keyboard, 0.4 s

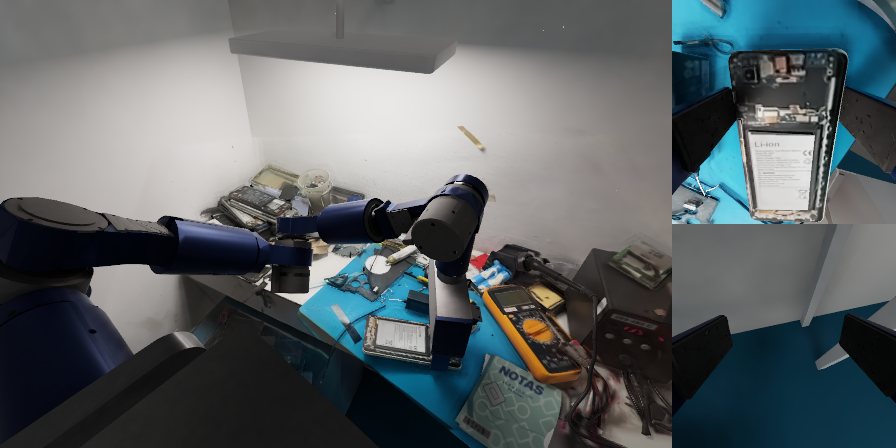R 639 739 61, 51 66 55, 75 -3 -66, 86. L 174 502 319, 10 100 2, -19 4 -98, 78. Base. Head 41 38. Camera 526, 0 61 80, 100 1 0

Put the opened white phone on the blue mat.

L> f5 w1 z8
